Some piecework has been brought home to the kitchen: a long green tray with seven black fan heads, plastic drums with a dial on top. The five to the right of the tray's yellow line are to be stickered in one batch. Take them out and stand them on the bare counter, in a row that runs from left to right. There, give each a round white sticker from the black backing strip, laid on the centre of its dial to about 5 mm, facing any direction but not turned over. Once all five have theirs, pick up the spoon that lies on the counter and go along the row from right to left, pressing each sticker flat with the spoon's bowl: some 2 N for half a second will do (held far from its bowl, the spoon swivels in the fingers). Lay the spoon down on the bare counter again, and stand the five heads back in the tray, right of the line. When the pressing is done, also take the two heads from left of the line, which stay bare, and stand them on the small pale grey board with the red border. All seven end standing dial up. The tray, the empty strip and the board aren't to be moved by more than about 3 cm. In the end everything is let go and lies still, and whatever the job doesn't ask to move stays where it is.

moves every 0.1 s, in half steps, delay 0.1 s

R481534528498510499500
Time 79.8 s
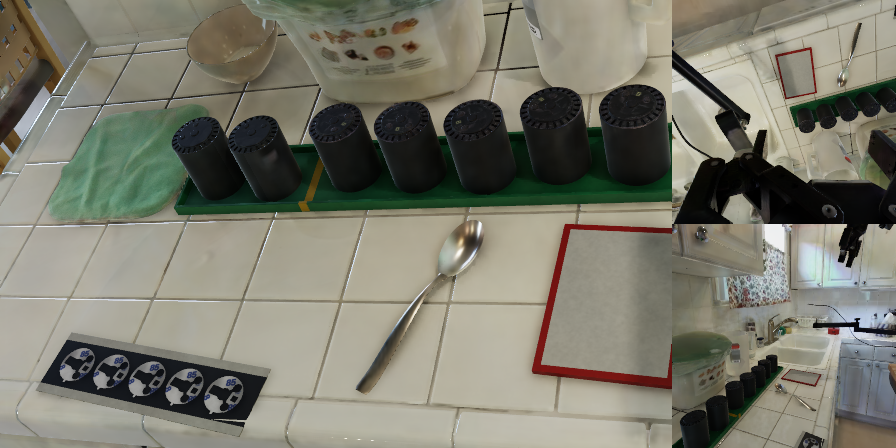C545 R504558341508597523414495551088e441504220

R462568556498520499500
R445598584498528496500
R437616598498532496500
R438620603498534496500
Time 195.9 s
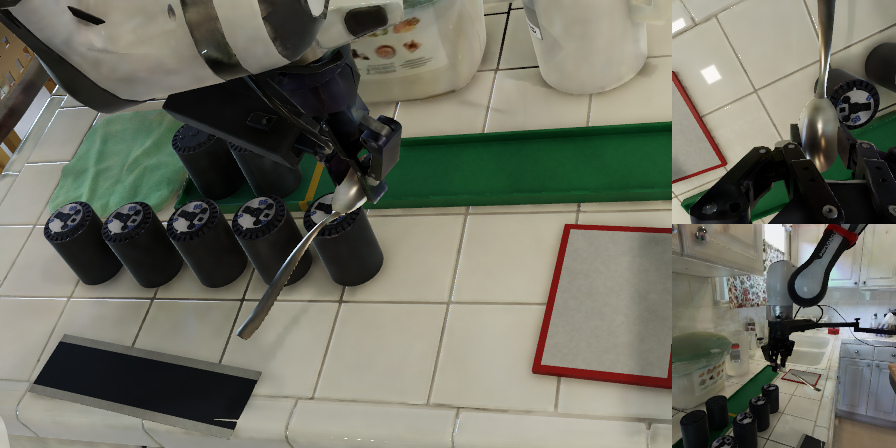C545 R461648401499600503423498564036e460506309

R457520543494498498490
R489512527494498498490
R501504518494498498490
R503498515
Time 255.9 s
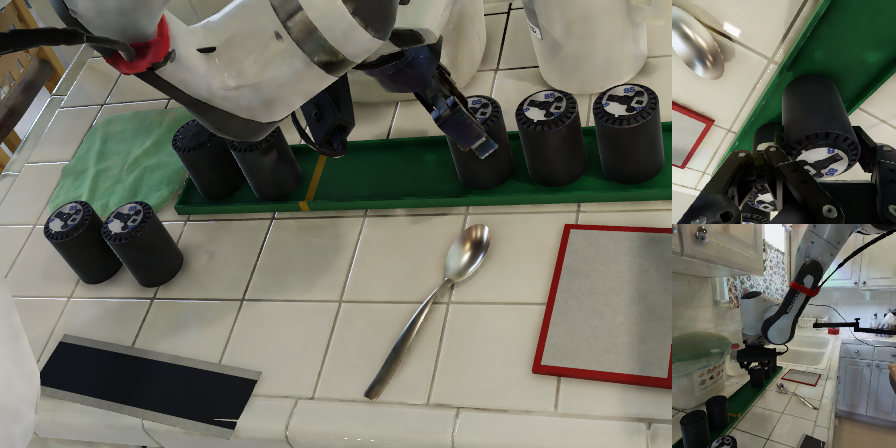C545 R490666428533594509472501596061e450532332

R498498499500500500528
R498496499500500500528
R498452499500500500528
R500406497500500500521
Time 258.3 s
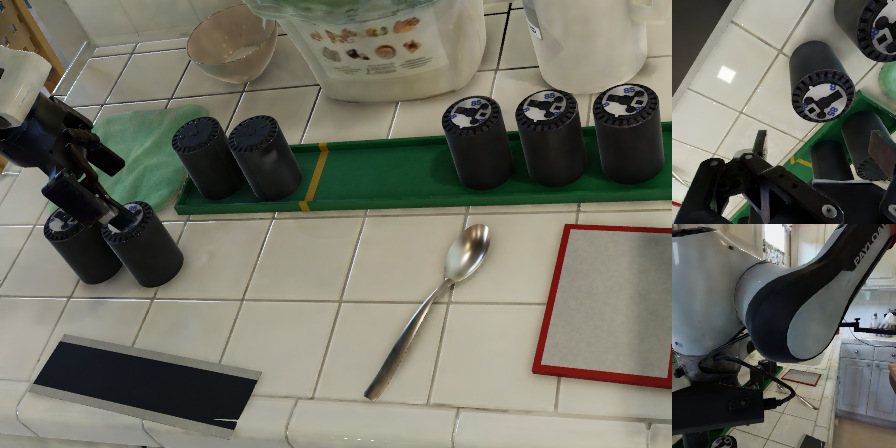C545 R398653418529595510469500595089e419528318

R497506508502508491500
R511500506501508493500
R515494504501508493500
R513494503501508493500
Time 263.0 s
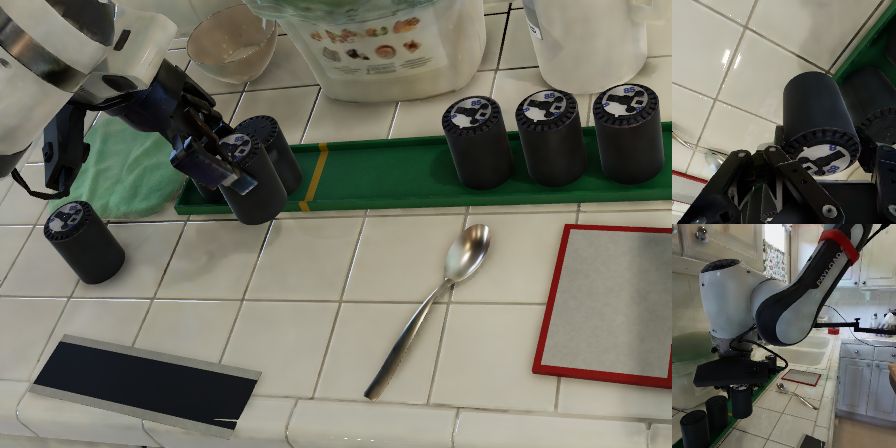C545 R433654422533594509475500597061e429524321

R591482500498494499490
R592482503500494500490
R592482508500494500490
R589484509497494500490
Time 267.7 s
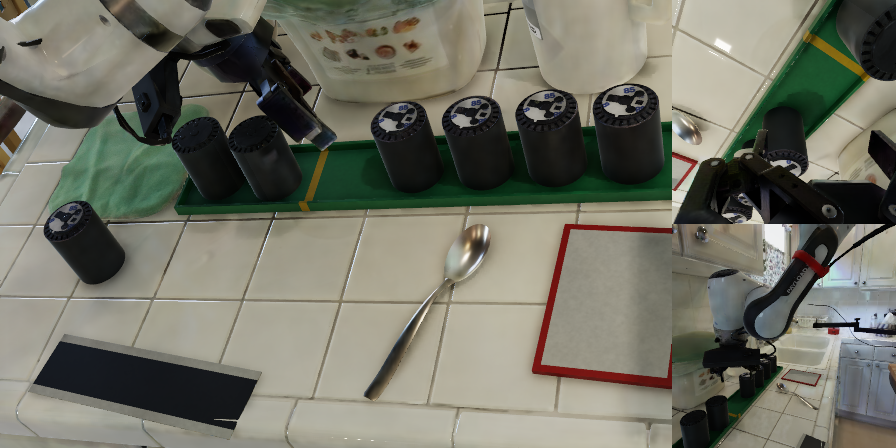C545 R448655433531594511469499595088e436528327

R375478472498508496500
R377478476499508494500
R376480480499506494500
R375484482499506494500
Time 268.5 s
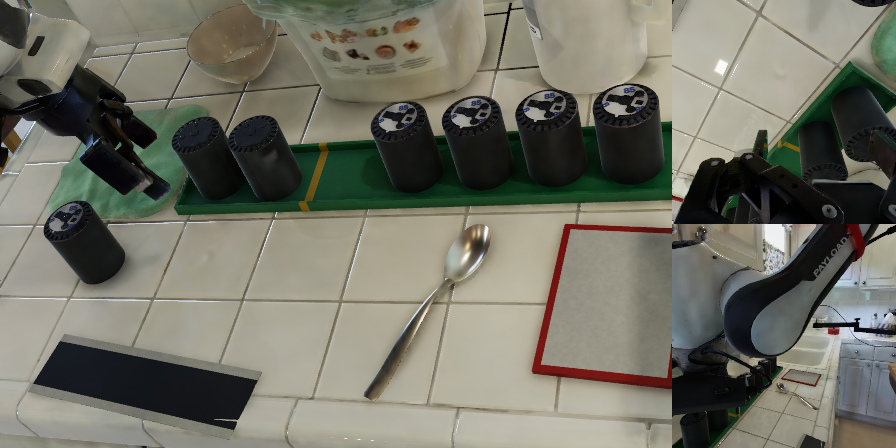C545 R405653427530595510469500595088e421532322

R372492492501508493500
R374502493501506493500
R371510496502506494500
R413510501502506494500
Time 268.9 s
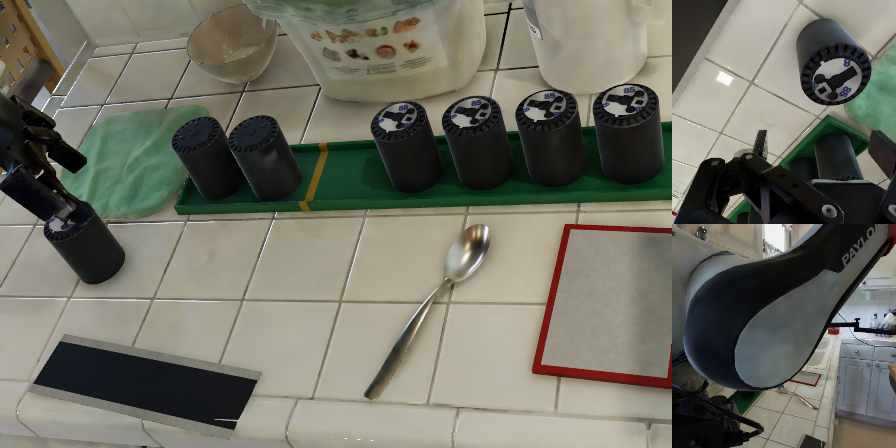C545 R384654424530595509469501595088e414538322

R455504506503508492500
R491496511503508492500
R507488511502508494500
R509482507502506494500
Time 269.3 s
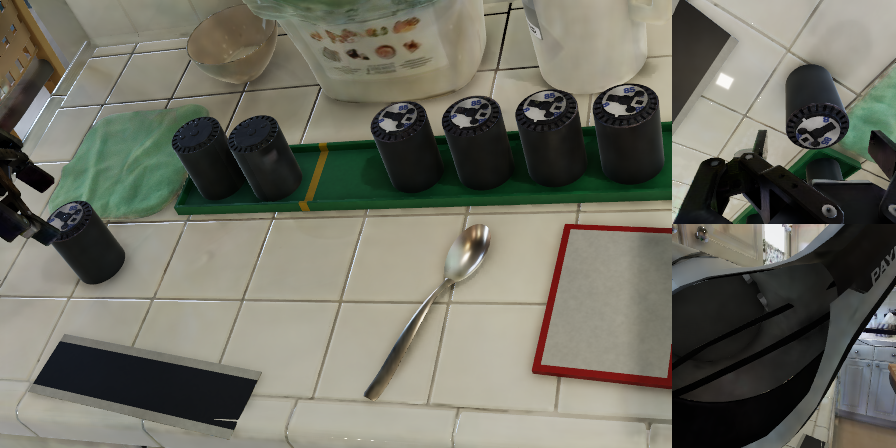C545 R374657424530595509469501595088e410546323

R510482503504506495500
R509484502504506495500
R508490499504504495500
R505492496
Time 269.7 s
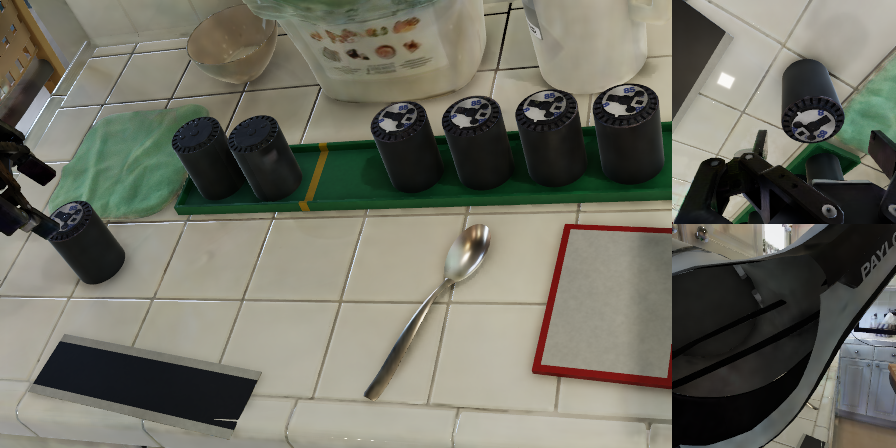C545 R375656425531595509472500596088e410546323

R502494497
R501496496
R502498497
R504498498
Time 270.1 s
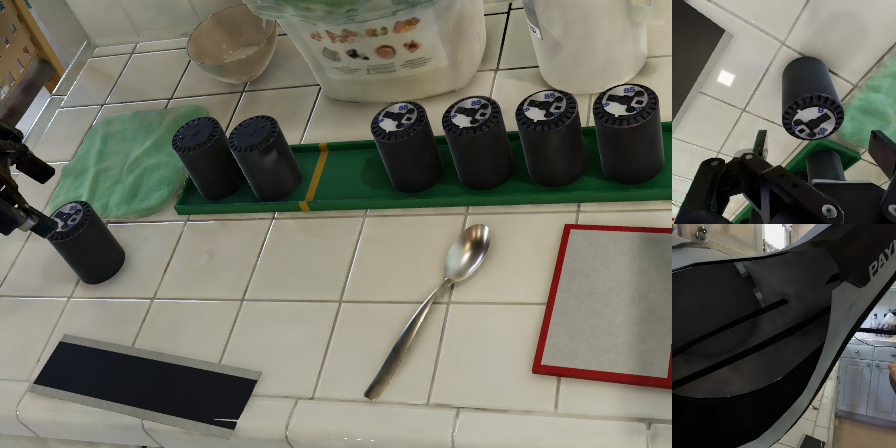C545 R375655425532594510472500596088e410546322

R506498499
R506498499
R504500498
R502500497
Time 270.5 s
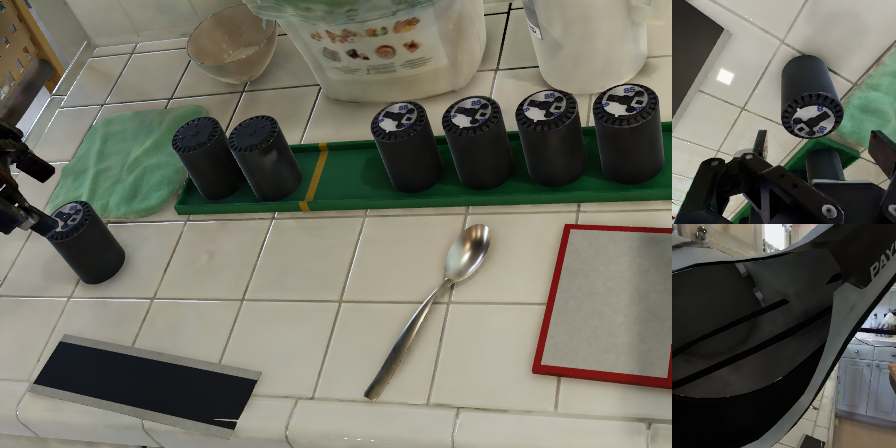C545 R376655425533594510472500596088e410546322

R501500496
R501500496
hold
hold
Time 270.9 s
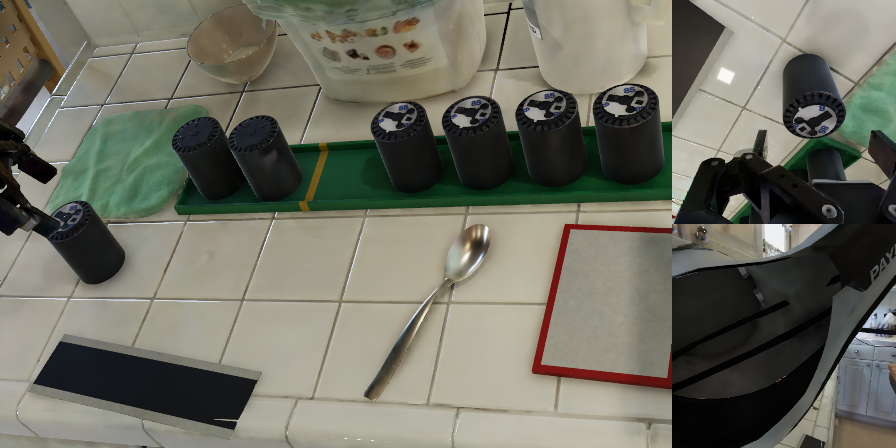C545 R376655425533594510472500596088e410546322

hold
hold
hold
hold
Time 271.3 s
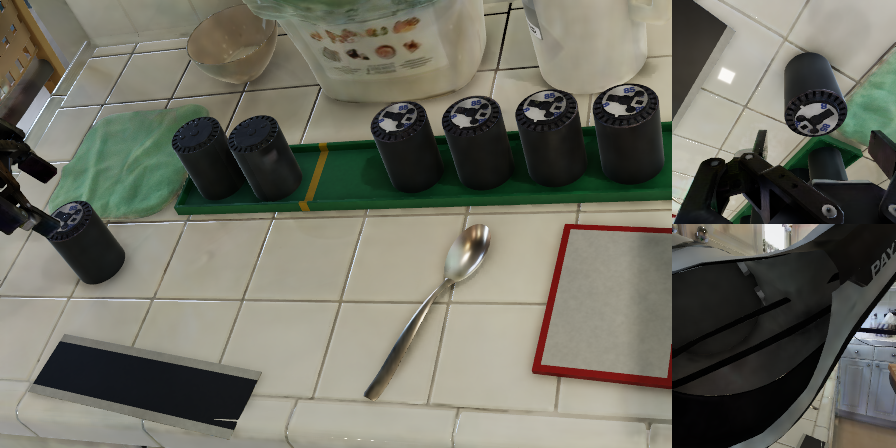C545 R376655424533594510472500596088e410545322

R497502500
R496502502
R498502503
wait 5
R500530500
R500560500
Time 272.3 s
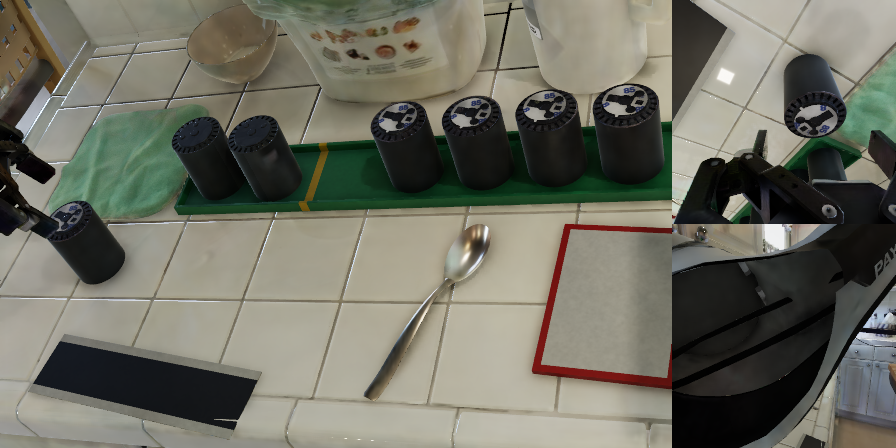C545 R376655424533594510472500596088e410546322

R500586503
R501580506
R500564510
R497536513
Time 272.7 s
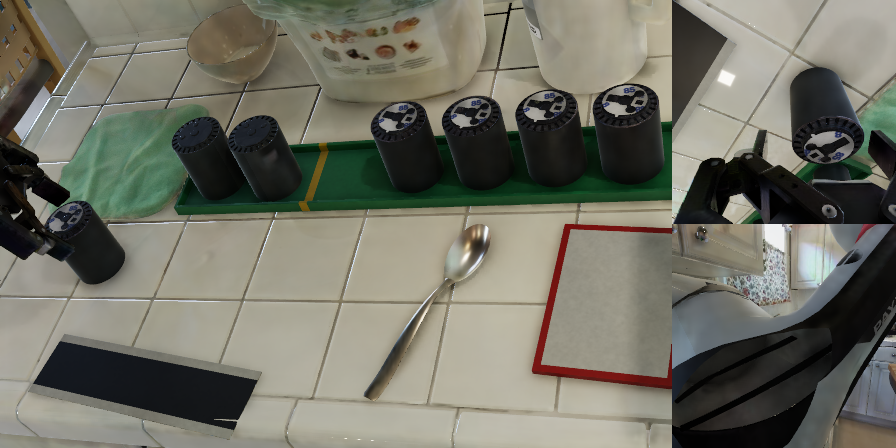C545 R376664423533594509472500596088e409549323

R495516516
R494506518
R494504518
R495504516500500500460
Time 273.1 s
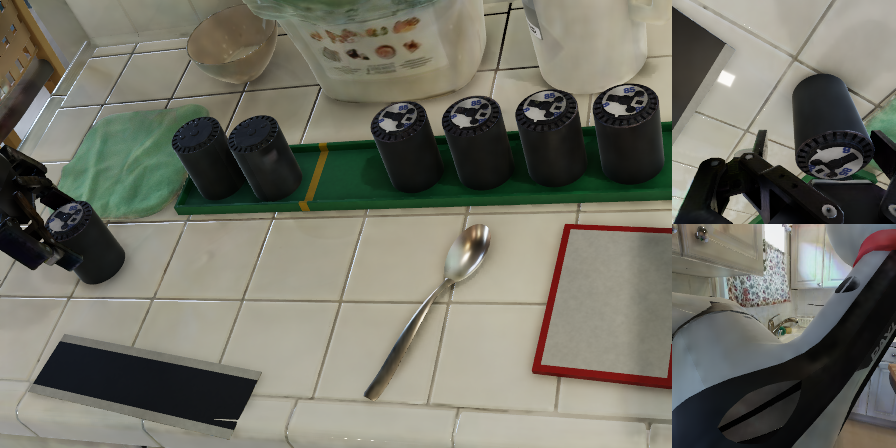C545 R376666423533594510472500596088e409551323

R496506515500500500460
R497506510498500499460
R499502504498500499460
R498498499497500500460
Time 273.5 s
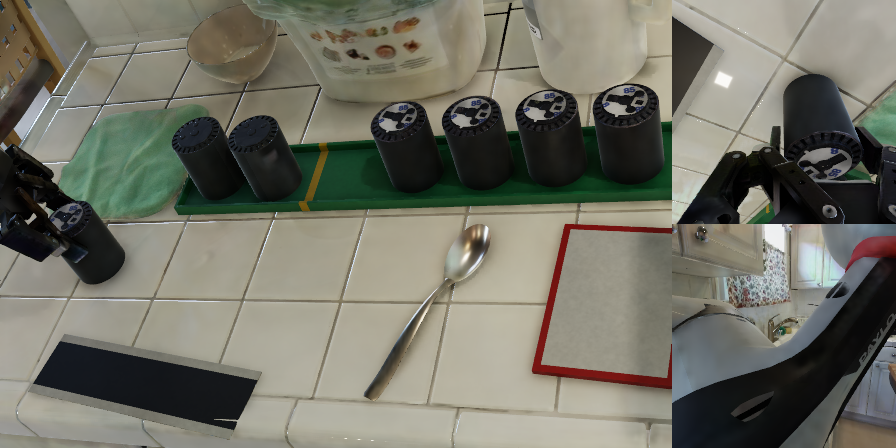C545 R376667425533594510472499596064e409552324

R500496497497498500460
R501456496497498500460
R501418496497498500460
R528406486
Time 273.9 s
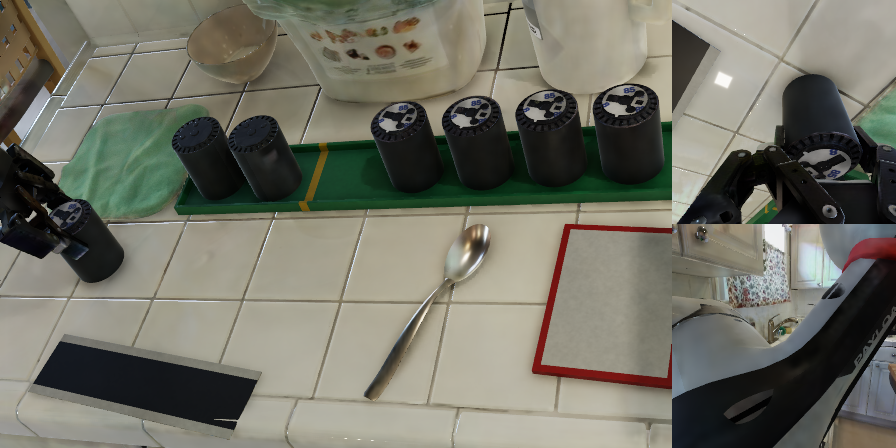C545 R376666426533594510472499596061e409552324

R557406476
R584416464
R577442459
R584462457
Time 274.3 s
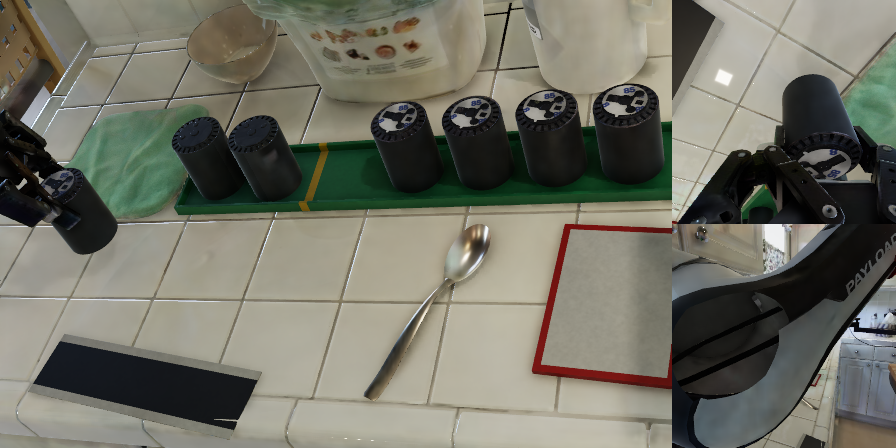C545 R380656427532594510473499596061e412545323

R591476454
R602484453
R584484457
R589480457
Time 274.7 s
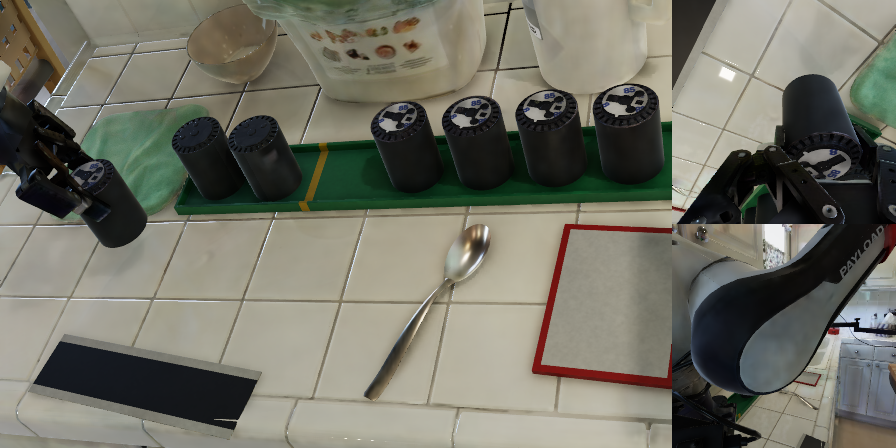C545 R391655424533594509473500596061e415537322

R591476457
R603476458
R583476461
R587478463
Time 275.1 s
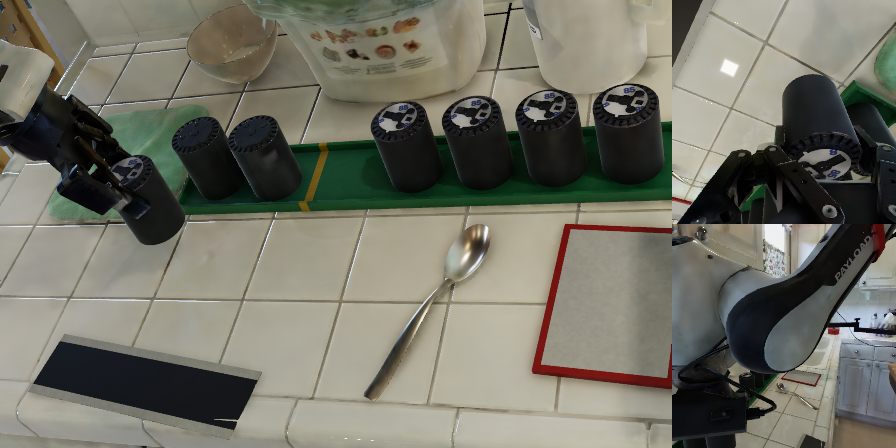C545 R403655423534594509473500596061e419532321

R589478463
R600480466
R581480467
R585480472
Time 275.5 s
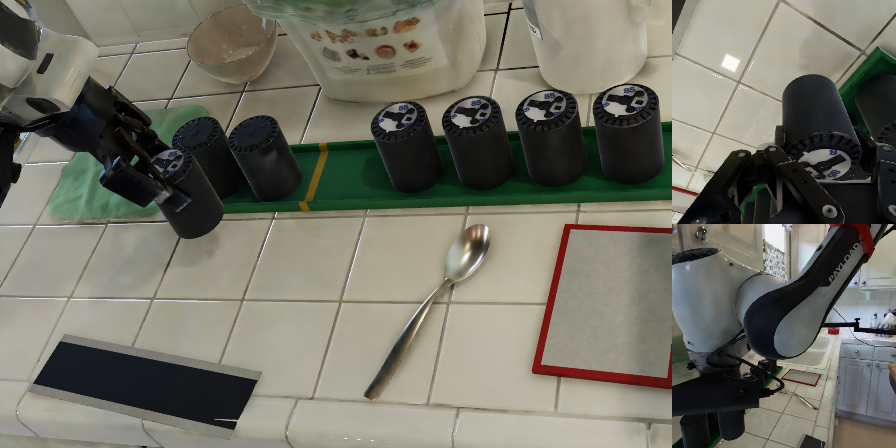C545 R415654422534594509473500596061e423528320

R587480476
R597480479
R578480477
R579480486
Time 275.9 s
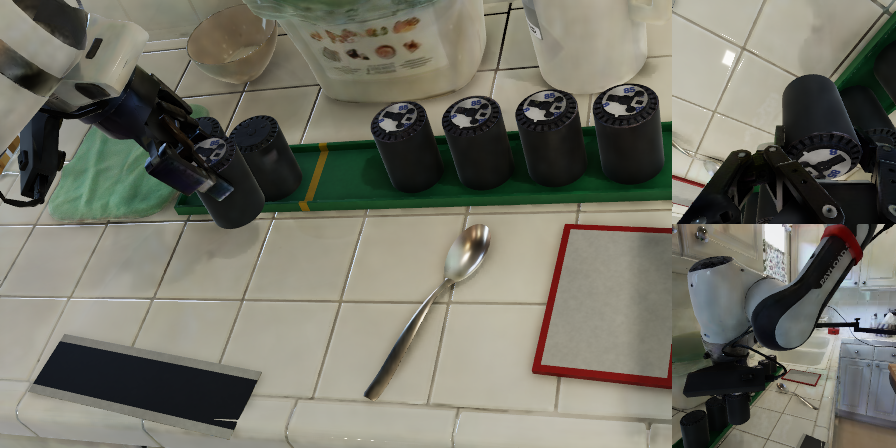C545 R426654422534594509473501596061e427525321

R581480494
R590480501
R572482498
R570486511
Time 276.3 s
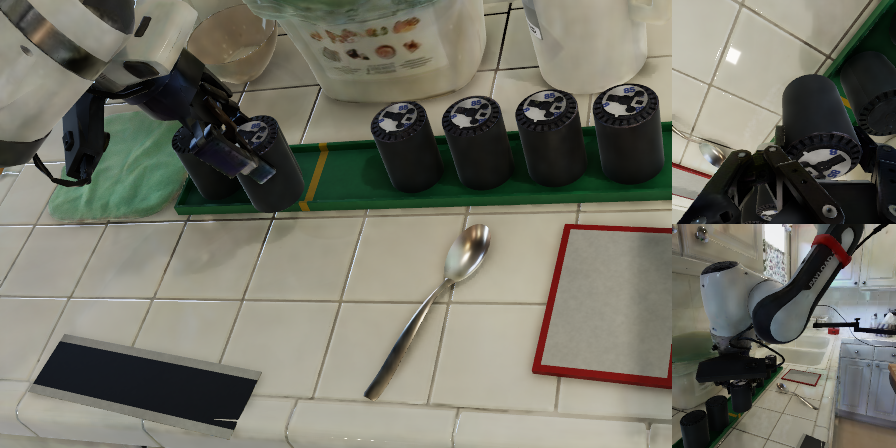C545 R438654425533594509473501596061e431525322

R566488523
R569492538
R553494533
R544504544
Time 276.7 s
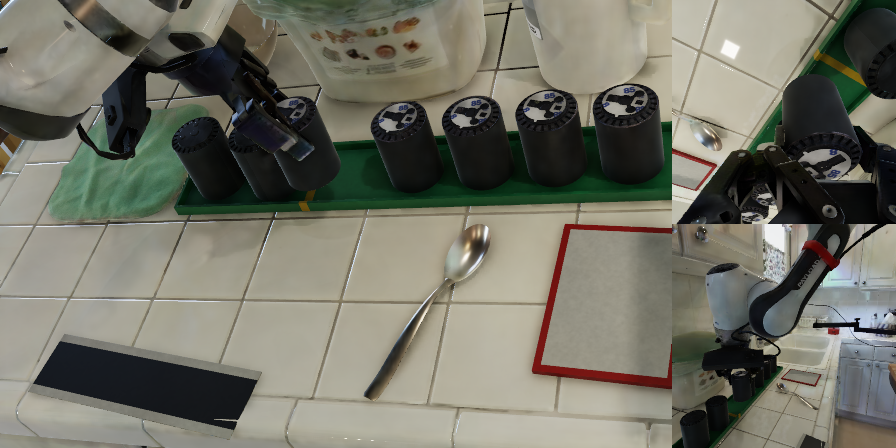C545 R448652429534594509473501596061e435525324

R534512551
R518512542
R510528526
R502538507
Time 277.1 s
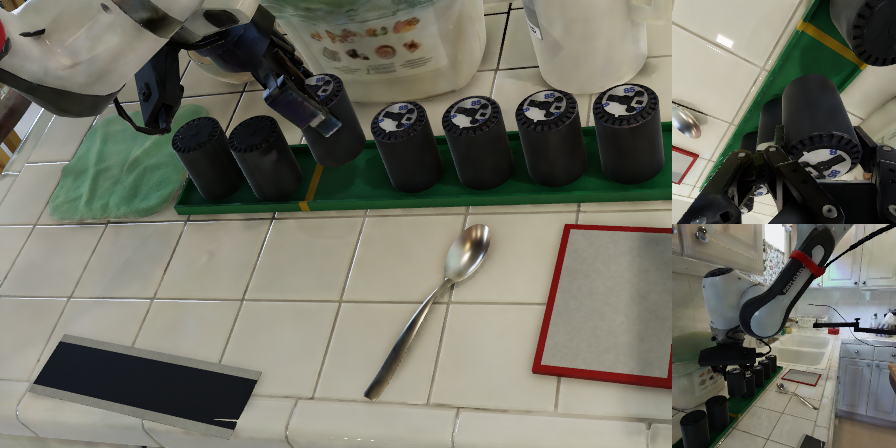C545 R453654436534594511472499596061e437530328

R497536498
R498534496
R498528499
R500522500
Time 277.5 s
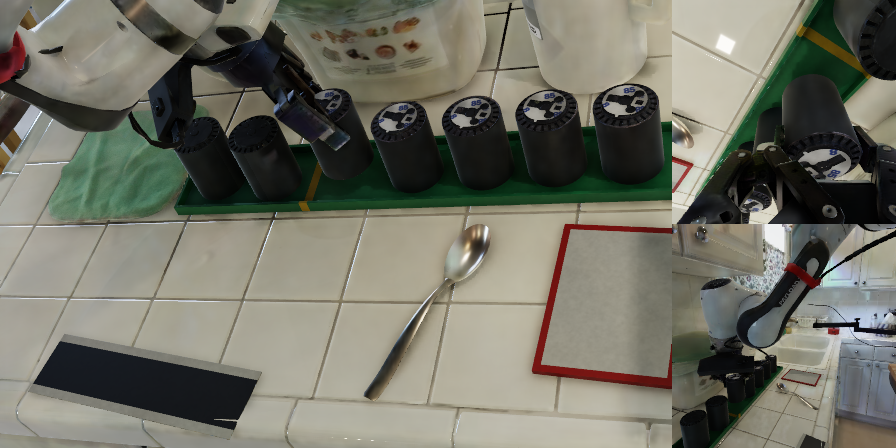C545 R454660436534594509472501596061e437534331

R500518500
R500514500
R500514500
R497514500
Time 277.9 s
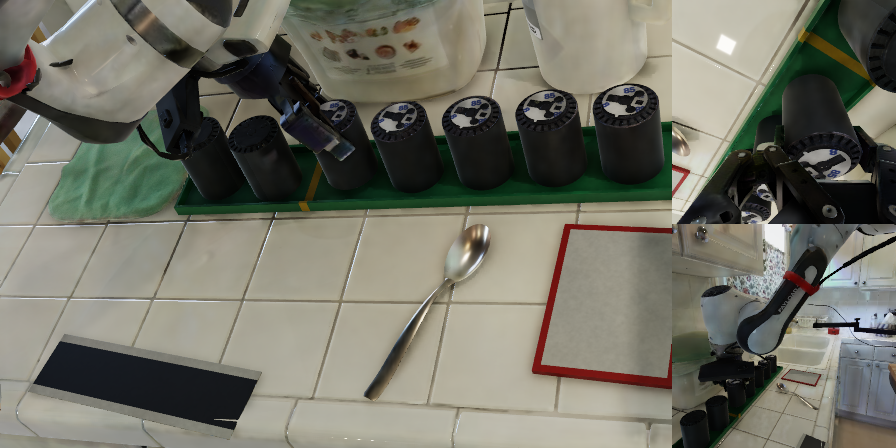C545 R454664437534594509472502596061e436537332

R497512500
R498510499
R500504500
hold
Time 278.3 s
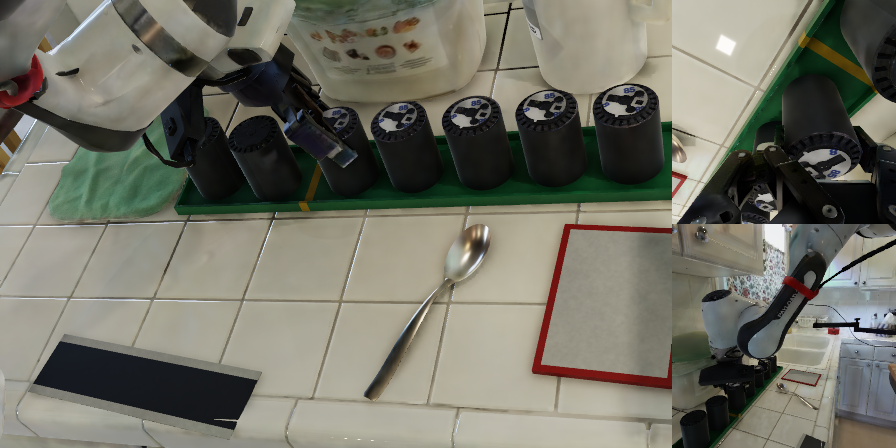C545 R453666437534594509471502596061e436538333

hold
hold
hold
R500498497
R501496496
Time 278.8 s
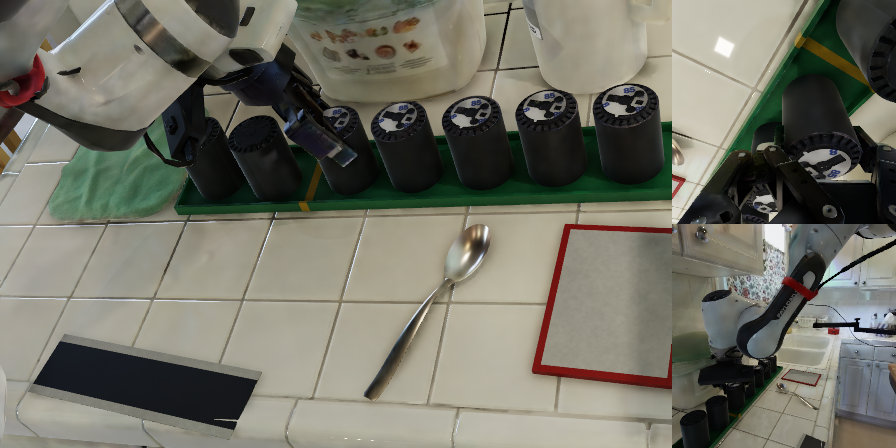C545 R453666437533594509472500596061e436538333

R501496493
R502496491
R502496491
R502496491
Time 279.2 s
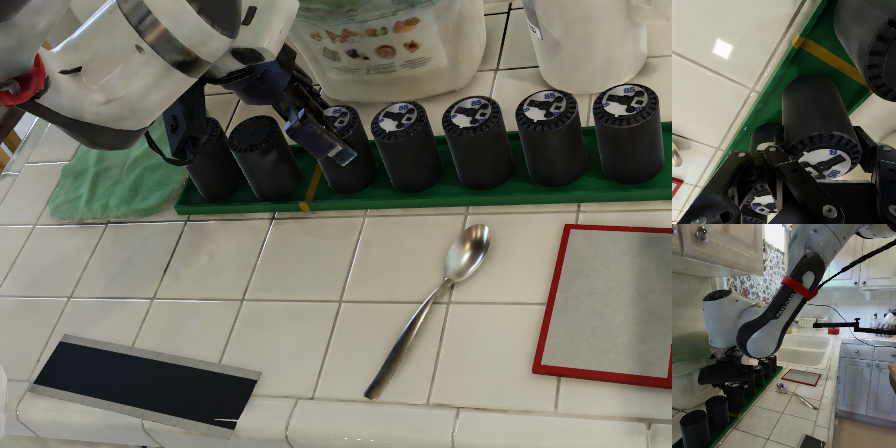C545 R453666438532594510472500596061e437538333

R502496491
R502496491
R501496493
R501496496
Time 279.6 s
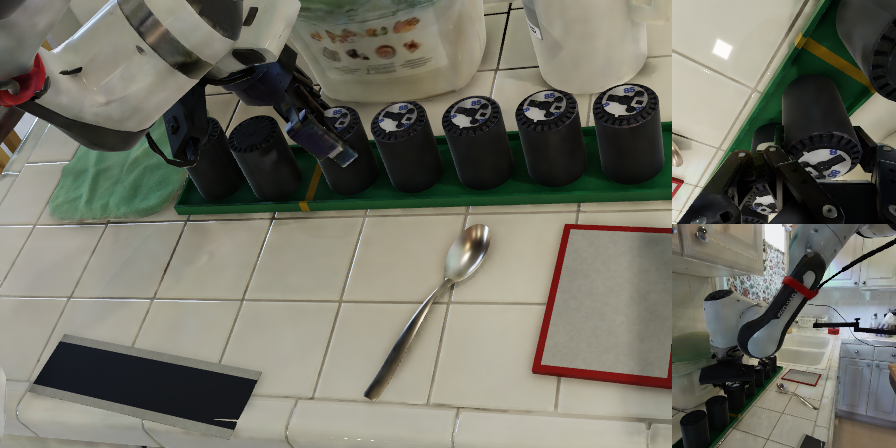C545 R453666437532594510471500596061e437538333

hold
hold
hold
hold
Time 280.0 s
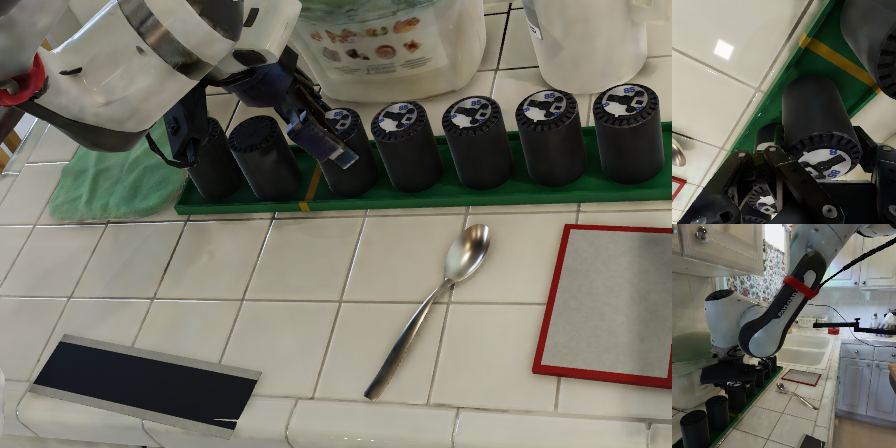C545 R454666436532594509472500596061e437537332

R499496502501500498528
R499496502501500498528
R500452500501500498528
R500408500501502498520
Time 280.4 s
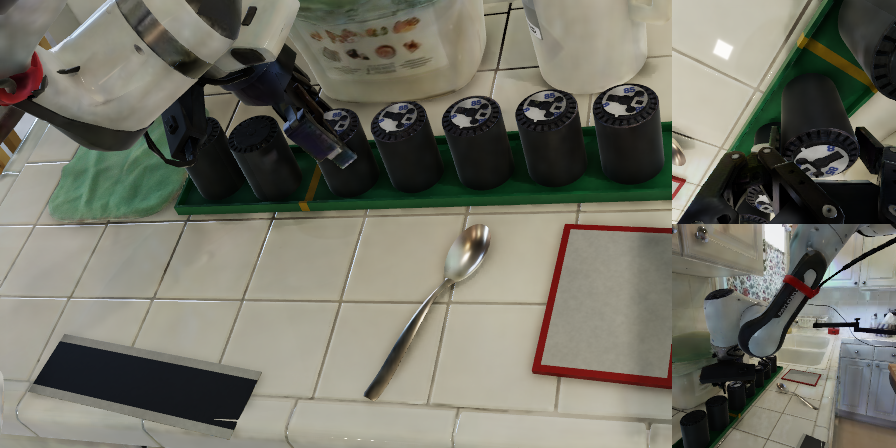C545 R453665437532594510471500596072e437537332

R473410502498502499512
R449428501
R419464503
R403494508
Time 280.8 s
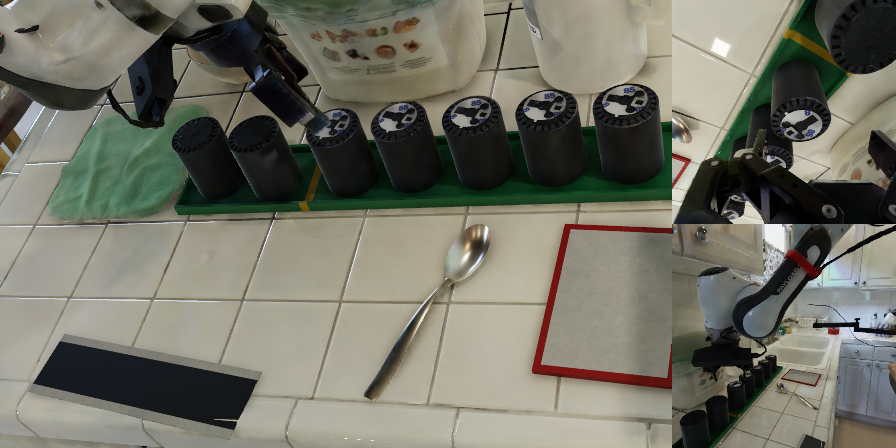C545 R449652438532594511471499596088e436531329

R394516519
R392526528
R427528529
R462528526
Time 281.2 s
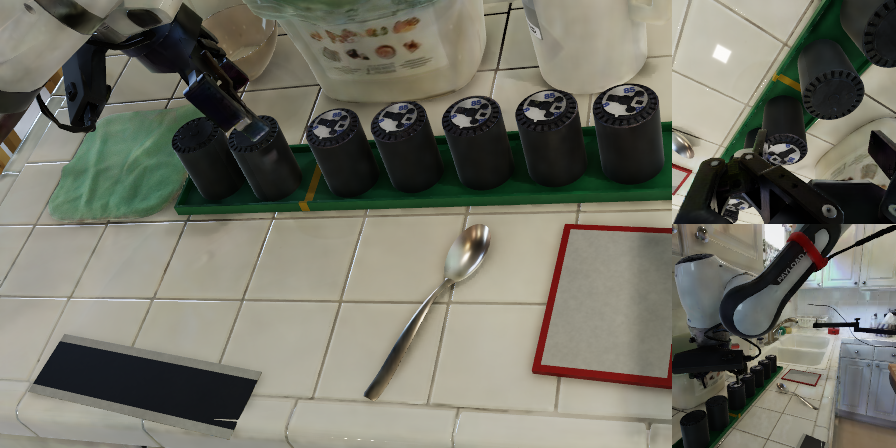C545 R431651438532594510469500595088e430532327

R490526523
R502522520
R504518518
R504516518
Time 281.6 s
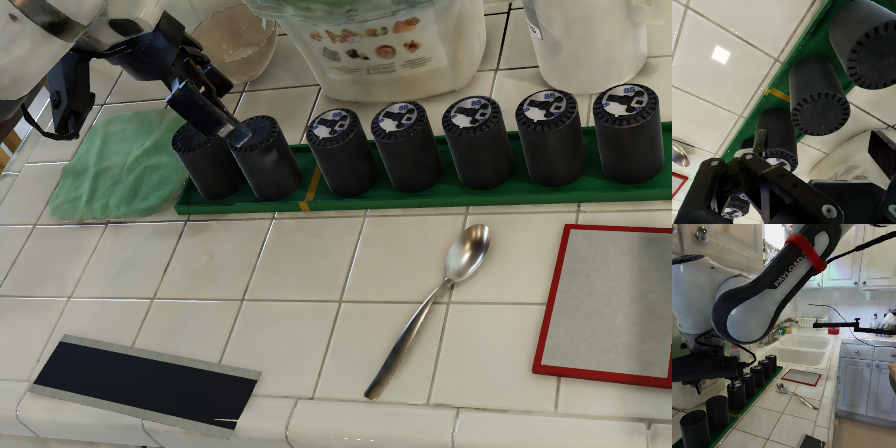C545 R430652439532594510470500595088e429535328

R501514518
R497508518
R493502512
R492496507
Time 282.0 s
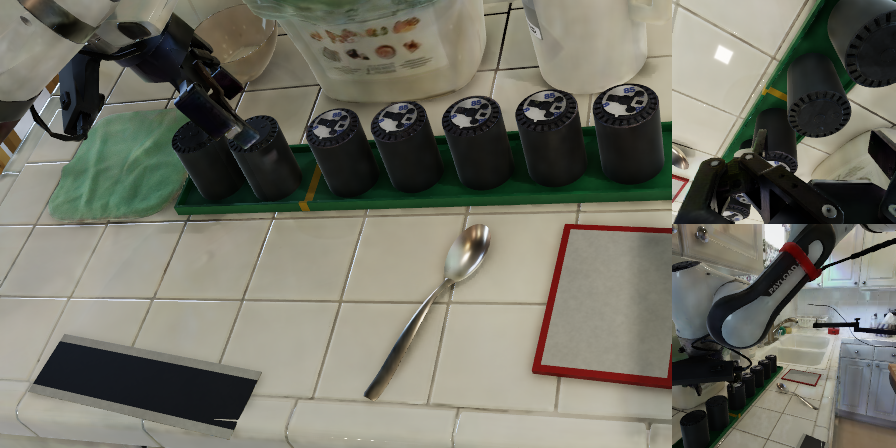C545 R431655441533594509472501596088e429538330

R494494501
R497494498
R501498496
R502498494
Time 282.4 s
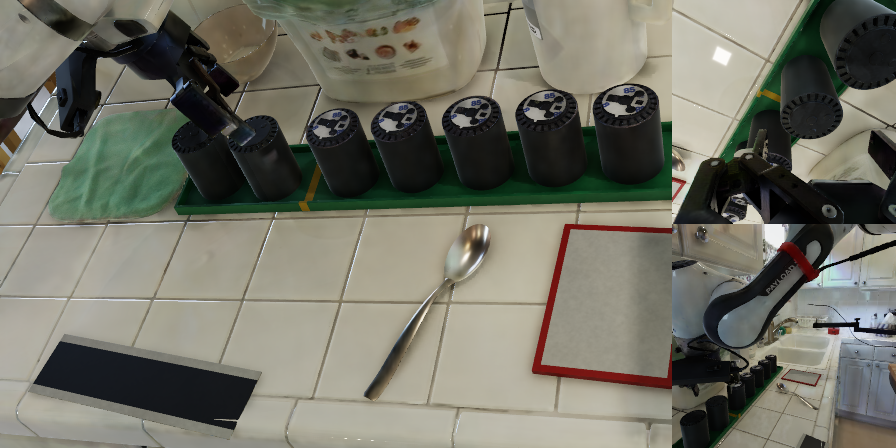C545 R430654442533594509472500596088e429539330

R502498494
R502498494
R502498494
R502498494
R502498494
R502498494
R501498496
R501498496
R500496497
R500496497
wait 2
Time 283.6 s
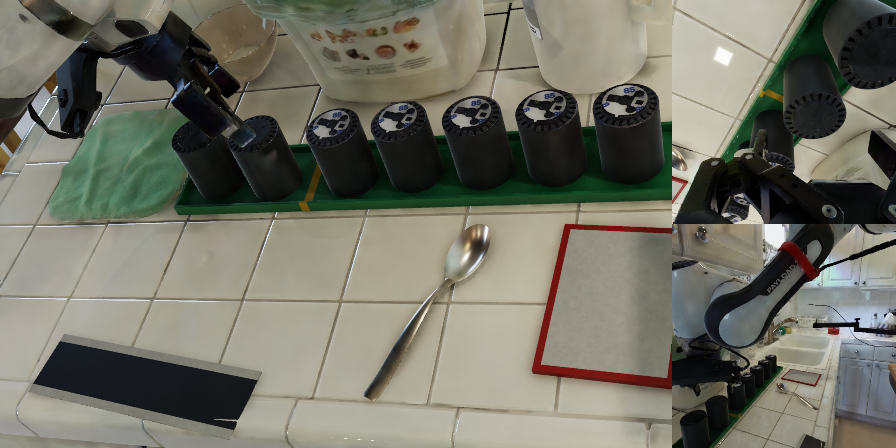C545 R430654441533594509472501596088e429538330

hold
hold
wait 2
R500530503
R500560503
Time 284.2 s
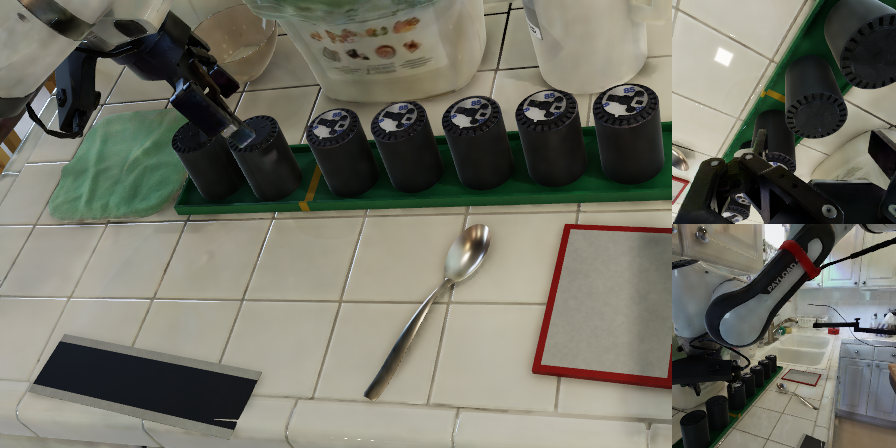C545 R430654441532594509472501596088e429538330

R499586504
R501582508
R500566513
R499540517
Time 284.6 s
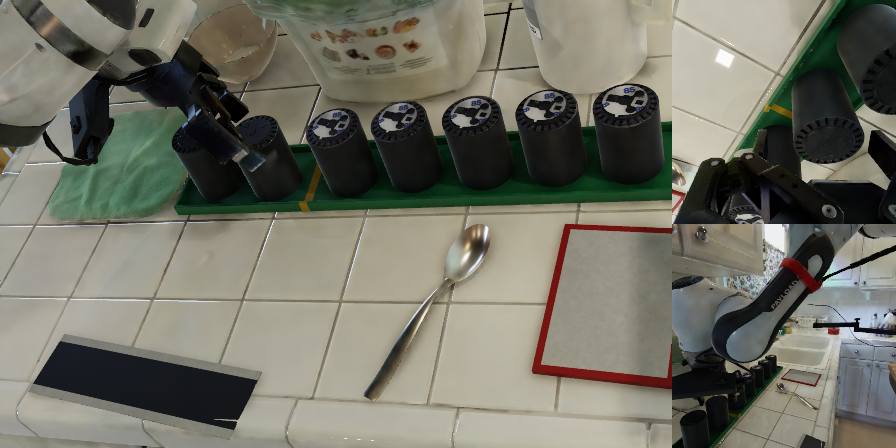C545 R430663439533594508471502596088e429541331

R498520522
R497510523
R497508523
R498508522504500501460
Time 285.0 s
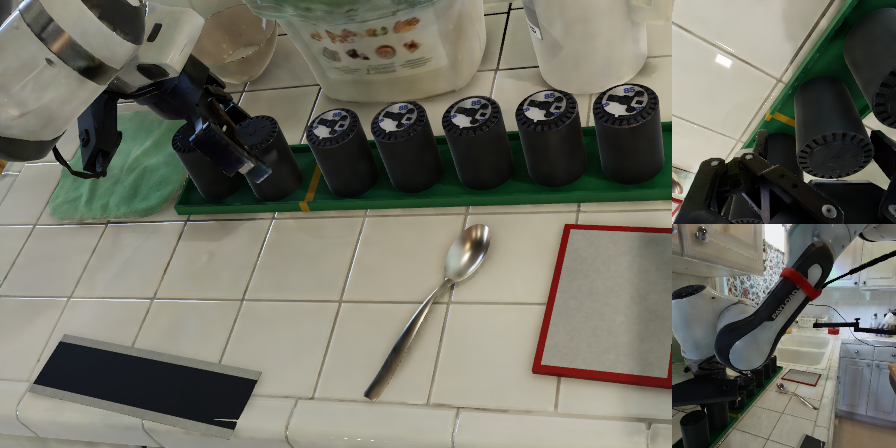C545 R430665438533594508471502596088e428543332

R498508522504500501460
R499508517503500500460
R500508513503502500460
R499506507501502498460
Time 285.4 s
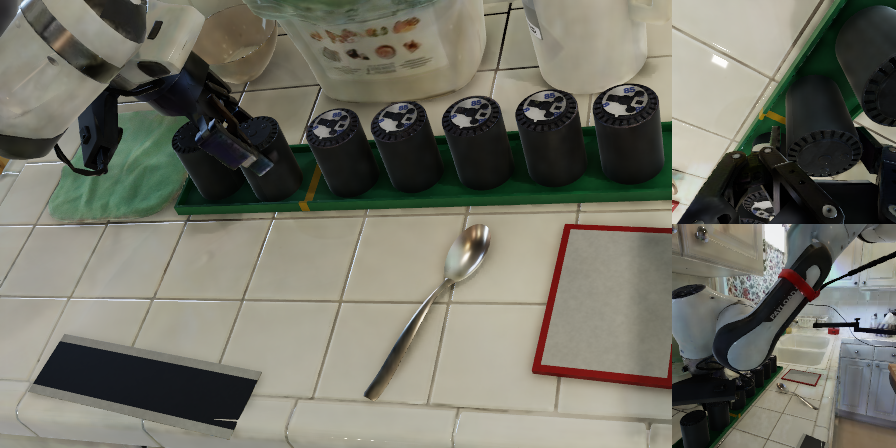C545 R430665440532594509471500596064e428543332

R500504503500500500460
R502464501500500500460
R501426498498500499460
R505416471
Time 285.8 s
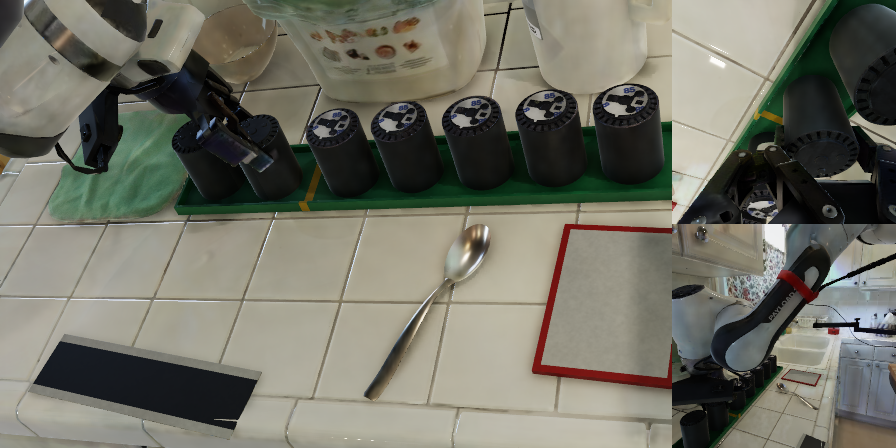C545 R430665442532594510472499596060e429543332

R512412436
R516420404
R532438380
R545454373
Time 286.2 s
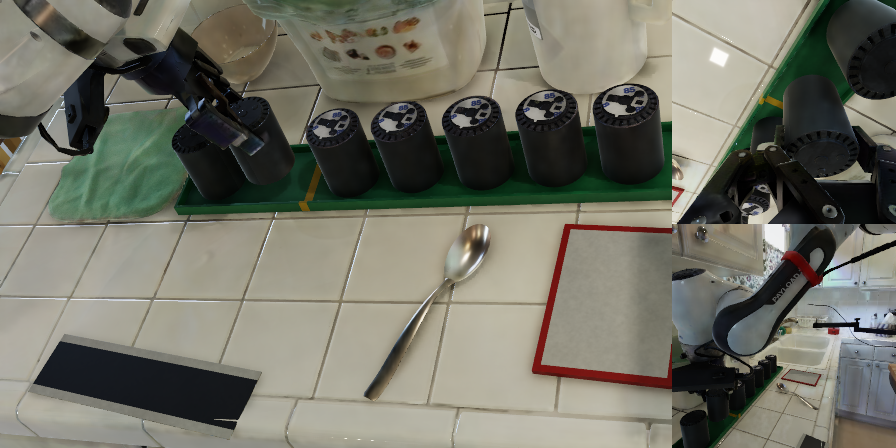C545 R430657439532594510472499596060e429537329

R559464371
R551470395
R556470399
R559470401
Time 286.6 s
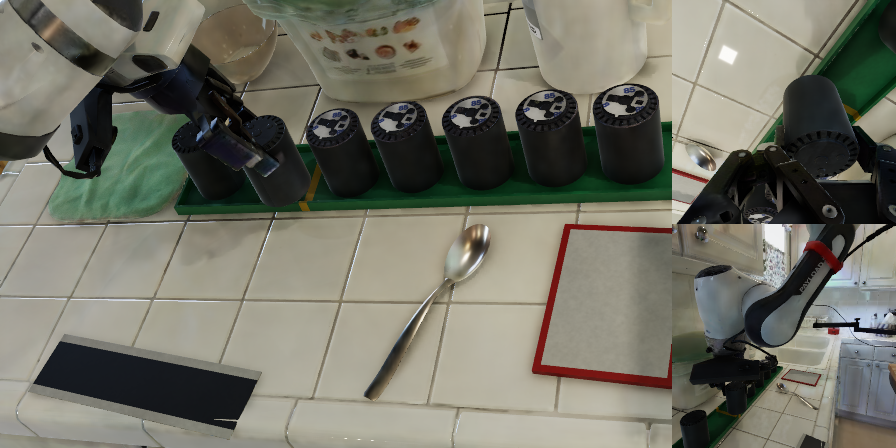C545 R438655426533594509472501596060e431526323

R568470396
R553470412
R555470409
R558470409
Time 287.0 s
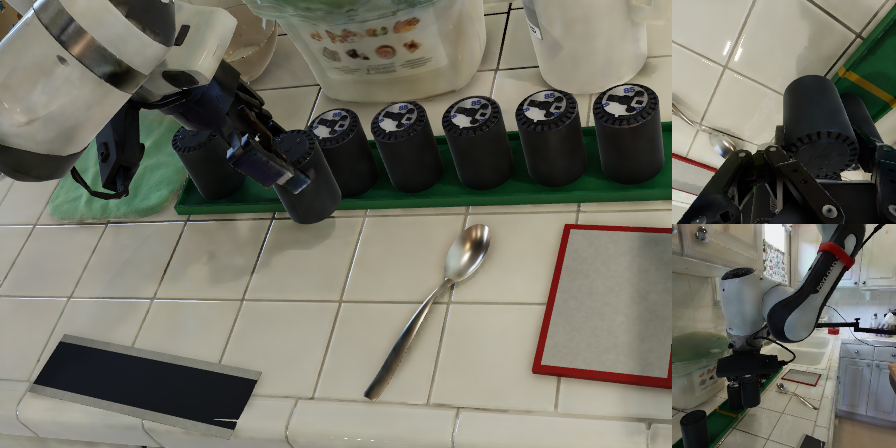C545 R445655419533594509472501596060e434521320

R568472403
R554474418
R555474416
R559474414
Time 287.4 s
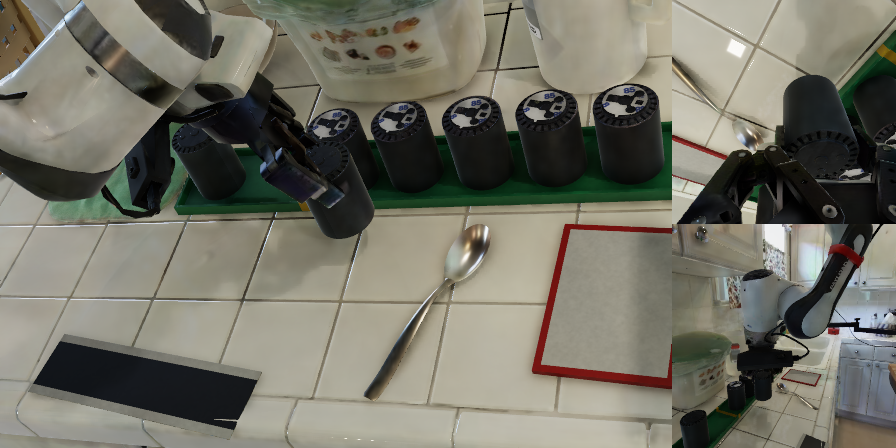C545 R454655411534594509472501596060e436516317

R570476410
R556476422
R557476420
R560476420
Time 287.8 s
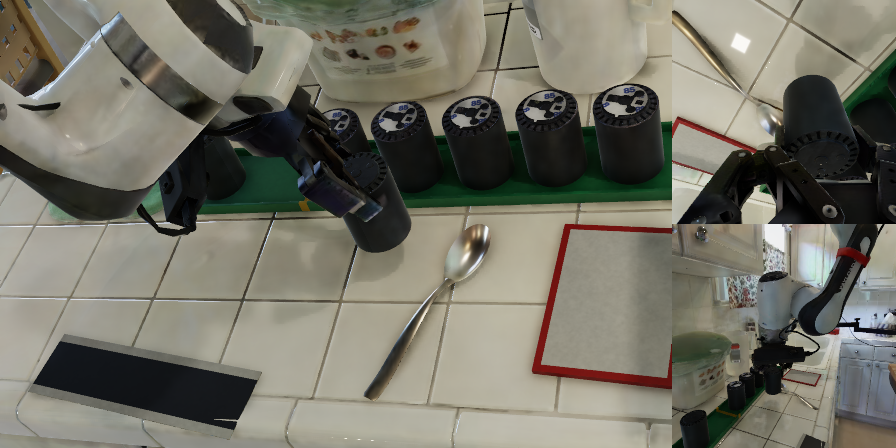C545 R464655404535593509473501596060e439513314

R570476413
R553478425
R556478422501496506490
R557478420501496506490
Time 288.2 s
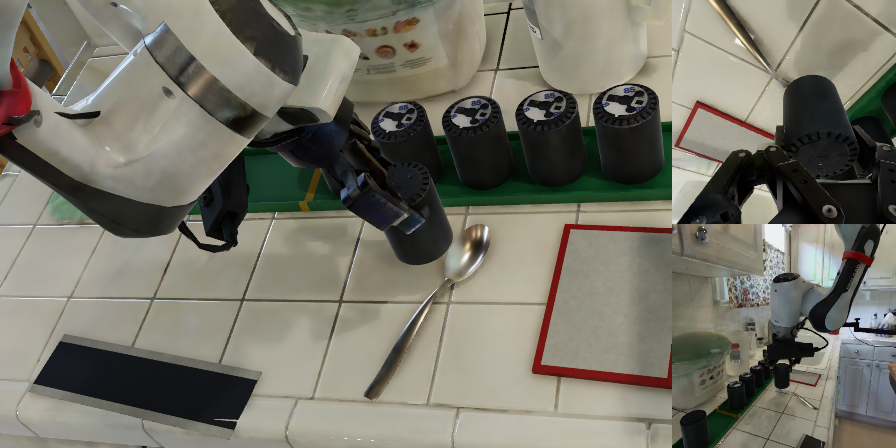C545 R474654397535593509473500596060e443510312

R566480415499496504490
R549482427498496506490
R552482426498496506490
R555482426499496507490
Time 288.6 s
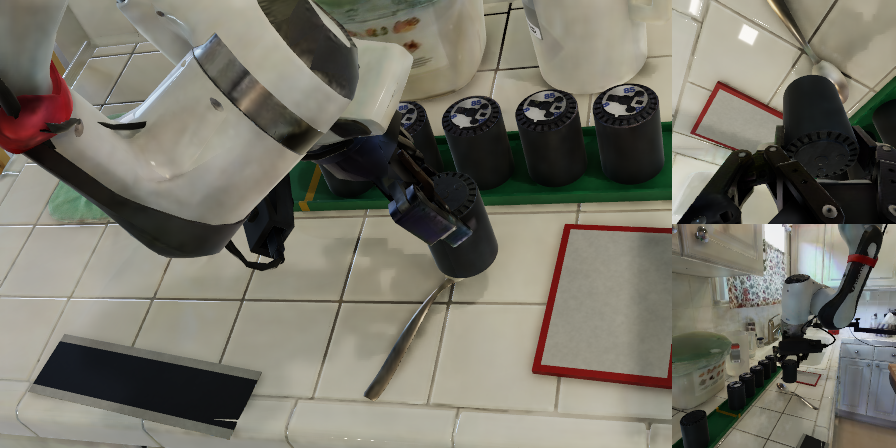C545 R484654391536593509474501596060e446508310

R564482421499496507490
R547482430499496507490
R548484428499494507490
R549488427499494507490
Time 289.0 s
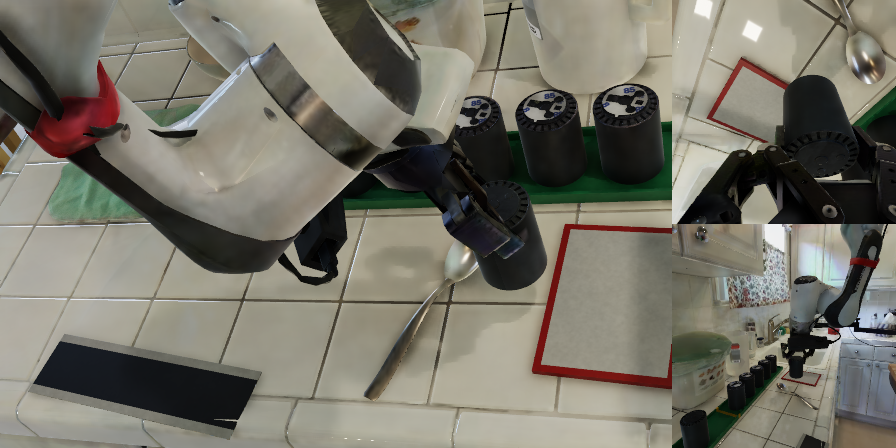C545 R494654384536593509474501596060e450506309

R560490423499496507490
R543490432499496507490
R543492435501496506490
R539496437501496506490
